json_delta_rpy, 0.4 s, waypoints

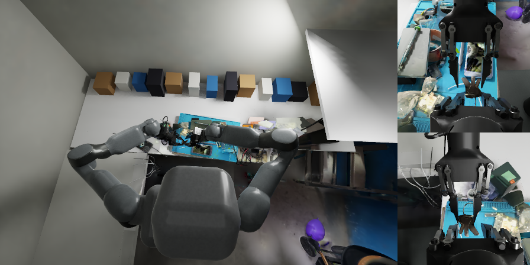R 399 70 107, 3 57 -82, 100 -5 0, 45. L 393 91 97, -3 -57 -82, -100 4 0, 32. Camera 61 -42 1257, 33 2 -94, 5 -100 0

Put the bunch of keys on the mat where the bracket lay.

{"right": {"position": {"x": -3.4, "y": -23.8, "z": 25.2}, "rotation": {"roll": 0.1, "pitch": 0.2, "yaw": 0.2}, "grip": 0.52}, "left": {"position": {"x": 2.4, "y": 5.9, "z": -8.5}, "rotation": {"roll": -0.1, "pitch": 0.0, "yaw": 0.9}, "grip": 0.00}}
